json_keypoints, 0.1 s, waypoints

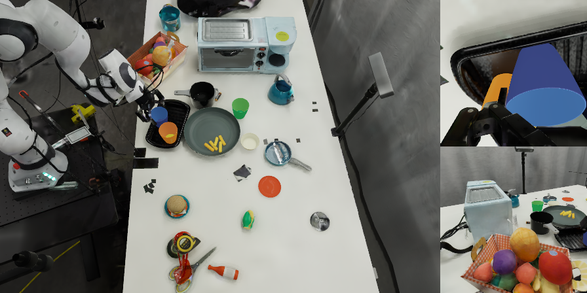R 476 60 77, 33 -37 -87, 74 67 0, 78. Camera 447 -711 1207, 17 42 -89, 93 -36 1
{"arm": {"points": [435.9, 104.4, 181.4, 439.2, 27.4, 77.2, 512.0, 93.1, 77.1]}}

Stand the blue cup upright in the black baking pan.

{"arm": {"points": [442.0, 105.3, 173.0, 461.1, 41.5, 69.1, 503.9, 80.5, 69.1]}}
